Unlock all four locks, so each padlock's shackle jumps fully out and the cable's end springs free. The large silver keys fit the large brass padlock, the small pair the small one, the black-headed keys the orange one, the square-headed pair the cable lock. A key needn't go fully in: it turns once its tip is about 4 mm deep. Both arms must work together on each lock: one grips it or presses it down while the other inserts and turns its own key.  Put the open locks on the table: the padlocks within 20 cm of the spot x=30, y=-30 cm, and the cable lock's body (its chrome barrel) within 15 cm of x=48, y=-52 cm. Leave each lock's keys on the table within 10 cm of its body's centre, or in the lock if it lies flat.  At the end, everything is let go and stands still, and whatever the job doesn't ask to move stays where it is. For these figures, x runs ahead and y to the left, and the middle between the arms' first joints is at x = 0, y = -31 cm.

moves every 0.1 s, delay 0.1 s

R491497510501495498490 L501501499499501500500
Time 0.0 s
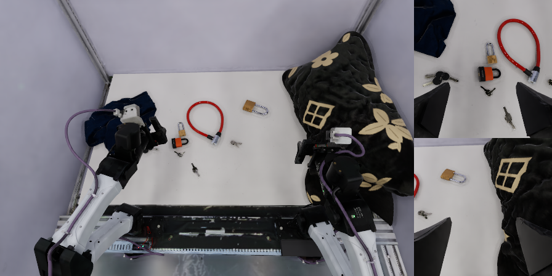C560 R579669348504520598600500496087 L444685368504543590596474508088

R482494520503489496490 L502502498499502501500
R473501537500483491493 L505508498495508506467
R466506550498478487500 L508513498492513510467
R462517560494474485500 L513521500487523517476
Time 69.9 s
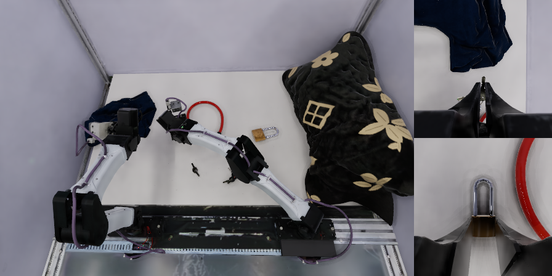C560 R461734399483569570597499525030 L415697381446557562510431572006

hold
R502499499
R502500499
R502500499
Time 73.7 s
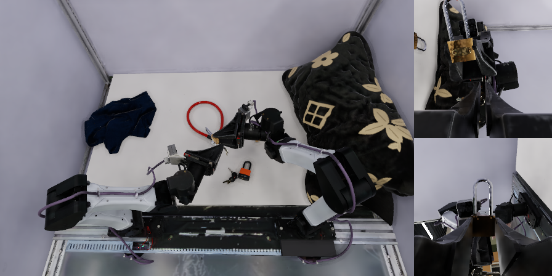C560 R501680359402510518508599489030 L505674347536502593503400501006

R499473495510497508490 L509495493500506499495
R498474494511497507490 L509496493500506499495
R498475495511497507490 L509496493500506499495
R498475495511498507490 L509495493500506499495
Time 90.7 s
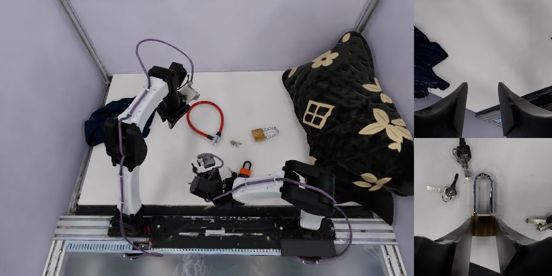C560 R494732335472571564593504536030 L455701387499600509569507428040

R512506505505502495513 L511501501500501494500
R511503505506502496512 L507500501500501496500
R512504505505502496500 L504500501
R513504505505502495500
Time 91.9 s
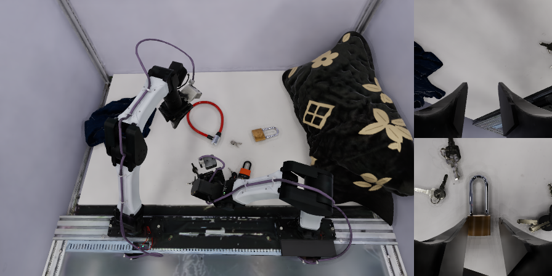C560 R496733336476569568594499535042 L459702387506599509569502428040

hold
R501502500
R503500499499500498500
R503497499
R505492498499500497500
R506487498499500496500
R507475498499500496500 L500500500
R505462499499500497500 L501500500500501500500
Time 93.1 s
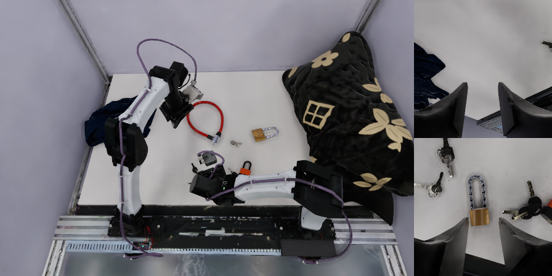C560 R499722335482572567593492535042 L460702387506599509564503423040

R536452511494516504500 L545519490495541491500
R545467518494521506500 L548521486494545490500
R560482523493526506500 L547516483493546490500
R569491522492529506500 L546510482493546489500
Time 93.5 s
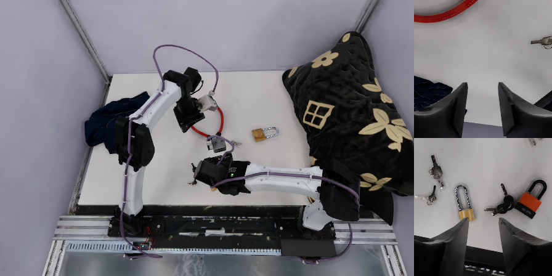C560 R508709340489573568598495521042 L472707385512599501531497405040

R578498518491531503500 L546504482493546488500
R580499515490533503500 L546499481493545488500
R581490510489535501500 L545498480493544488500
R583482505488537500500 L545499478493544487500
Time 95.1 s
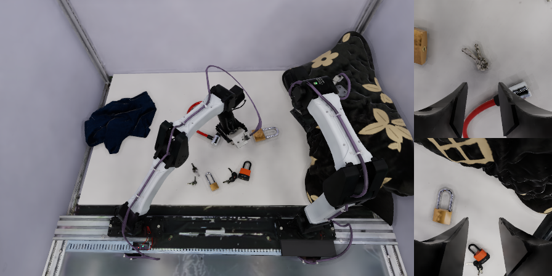C560 R581679371551581529548501412042 L518725382530592475416514448040

R497494498501502504500 L499506486493501499500
R497494498501502504500 L501501488494500498500
R497494498501502504500 L502499489495500498500
R497494498501502504500 L502499489495500498500
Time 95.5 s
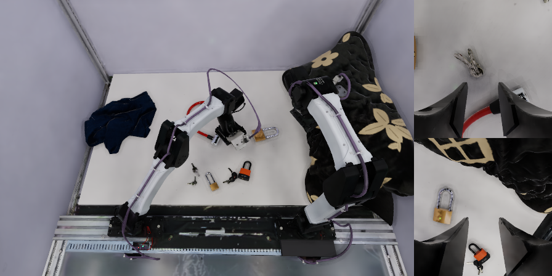C560 R581679371551581529548501412042 L518727381529592473415511448040

R497495498501502504500 L502499489495500498500
R499497498500502503500 L502499489495500498500
R500499498 L501499490495500498500
L501497492496500498500
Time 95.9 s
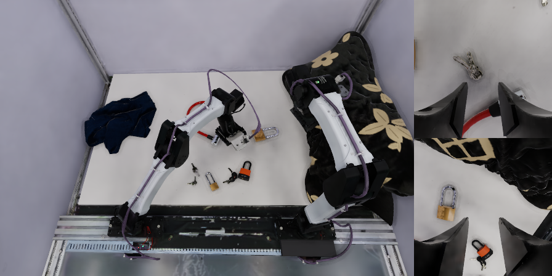C560 R581678371548583529546504411042 L518728380529591471415511448040

L501496495
L500495498
L499495499
L499495500
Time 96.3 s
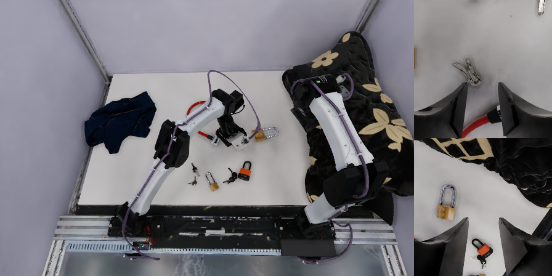C560 R581678370548583528546504411042 L518729379531590469416511448040

L498495500
L498495500
L499495501
L499496501
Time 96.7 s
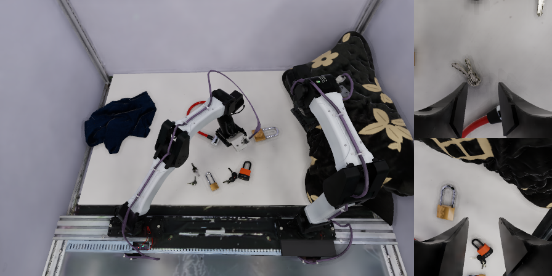C560 R581678371548583528546504411042 L518729378531590468415510448040

L499496501
L500496502
L500497502
hold
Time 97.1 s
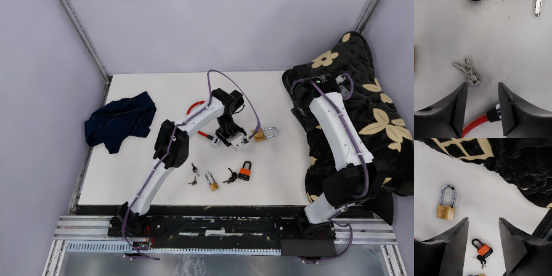C560 R581678371548583528546504411042 L518727378531590468415511448040

L500502501
L500502501
L500502501
L500502501
L500502501
L499502501
L499502501
L500502501
L500502501
L501504497499502502500
L503505493498504503500
L509507494499505502500
L514515494499506502500
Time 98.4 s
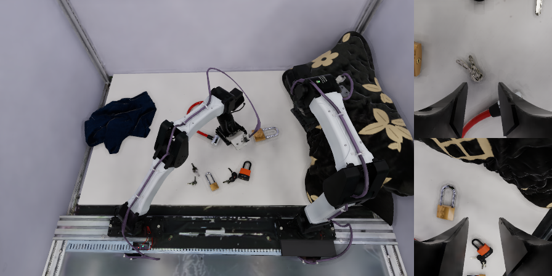C560 R581678371548583528546504411042 L519724379532590470415513449040

L512523495499505503500
L509525497499503502500
L503523498499501502500
L501520500
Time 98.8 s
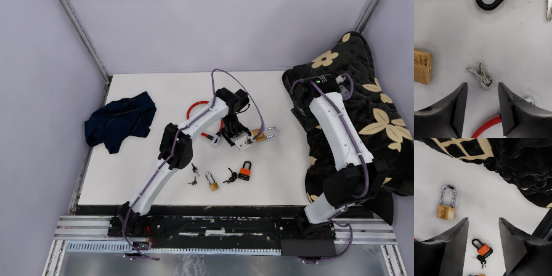C560 R581678371548583528546504411042 L523726378532590469413514452040

L501521501
L502518502
L502519502
L500522500
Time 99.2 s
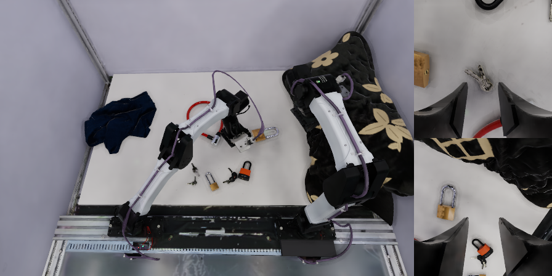C560 R581678371548583528546504411042 L524728378532590469413514452040

L499523499
L499521498
L500515500500501501500
L501511501
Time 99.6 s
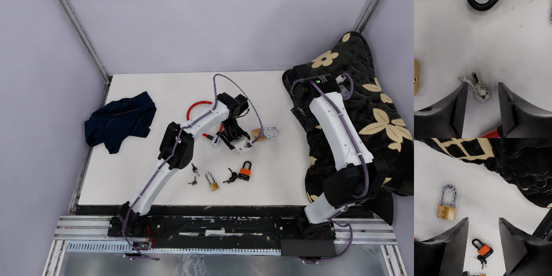C560 R581678371548583528546504411042 L523733378530590467413512452040

L501507501
L500507501501500501500
L500507500
L500506500
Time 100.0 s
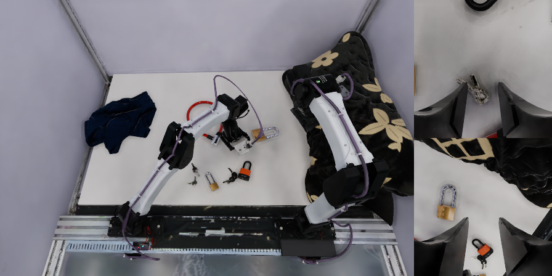C560 R581678371548583528546504411042 L523734377530590467413511452040

L500506500
L500506500
L500505500
L500505500
L500504500
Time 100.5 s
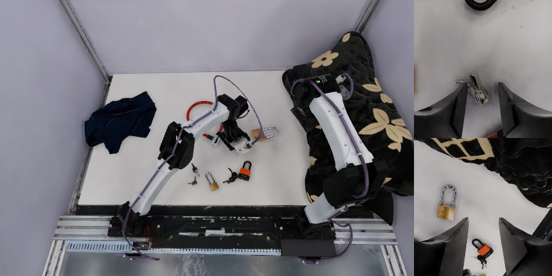C560 R581678371548583528546504411042 L523735377530590467413512452040

L500503500
L500503499
L499503499
L499503499
L499503499
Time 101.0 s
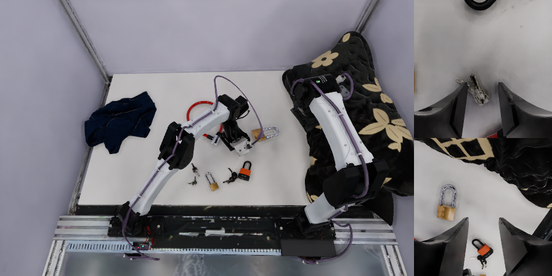C560 R581678371548583528546504411042 L523735377529590468413511453040

L499503499
L499503499
L499503499
L499503499
L499503499499500500460
L499503499499500500460
L500503500499501500473
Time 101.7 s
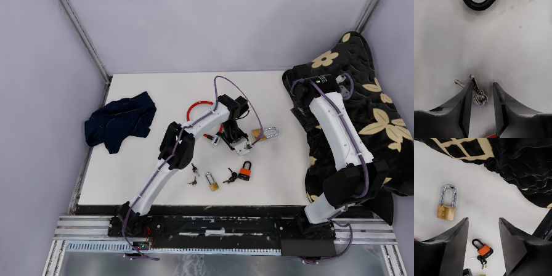C560 R581678371548583528546504411042 L522735377529590468413510452017

L502502501500501499493
L501502501500501499493
L502502502500501499493
L501502501
L501502501
L501502501
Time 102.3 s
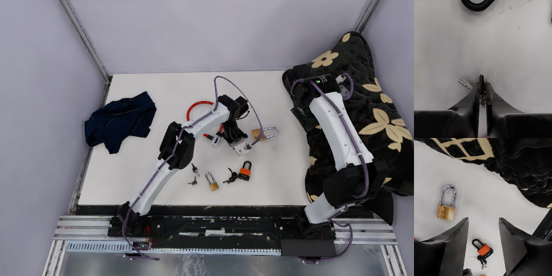C560 R581678371548583528546504411042 L522735377528590467413510452007

L502502501
L501502501
hold
hold
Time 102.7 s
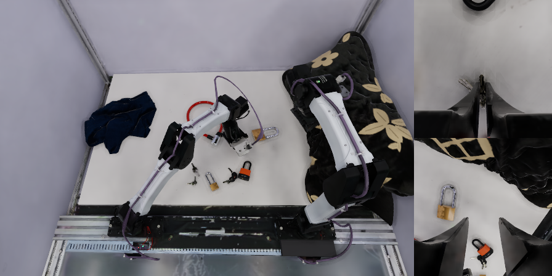C560 R581678371548583528546504411042 L523735377529590468412511453007

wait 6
L498499498499499501493
L497497496498499502493
L496491496498499502493
L496485496498499502493
L496473498500495503493
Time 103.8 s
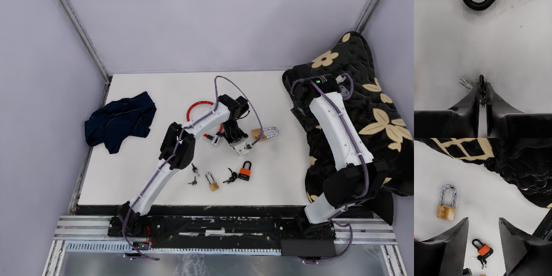C560 R581678371548583528546504411042 L523735377528590467412510453007

L496462500502491504493
L495446501507483505493
L495434503510477506493
L493425500513470506493
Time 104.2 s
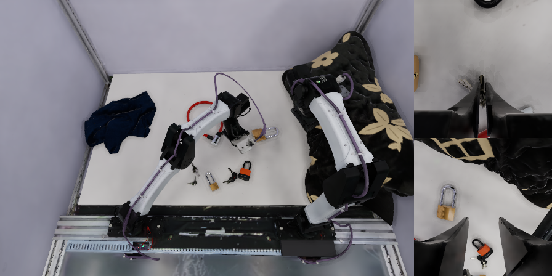C560 R581678371548583528546504411042 L522732378528591469416508447007

L495410501517466504493
L500398505521462497493
L504396509523459491493
L506416510522458486493
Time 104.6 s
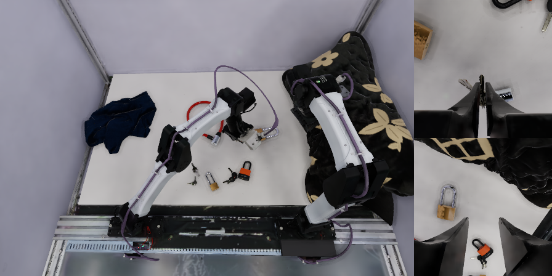C560 R581678371548583528546504411042 L522716377528595486433509427007

L508434511521457482493
L503453506517457481493
L502459504516457480493
L501458502514457477493
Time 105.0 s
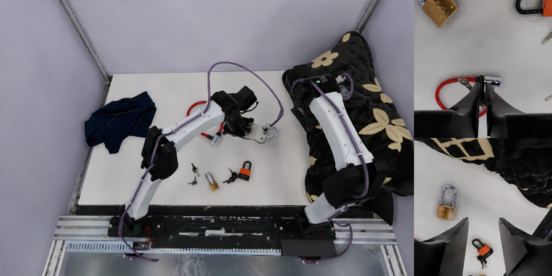C560 R581678371548583528546504411042 L521707375534594509462522410007

L502454502514457475493
L502451502514457471493
L502450502514458469493
L502451501512458466493
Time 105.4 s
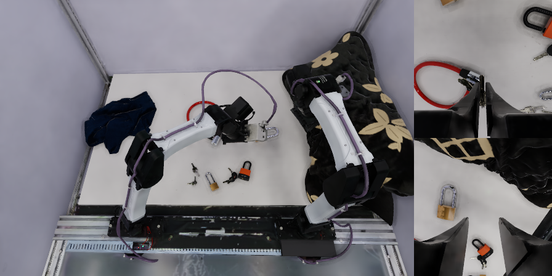C560 R581678371548583528546504411042 L519707371537589526499529404007

L502451501511458464493
L503452502510458461493
L503452501510459459493
L503451501509460456493
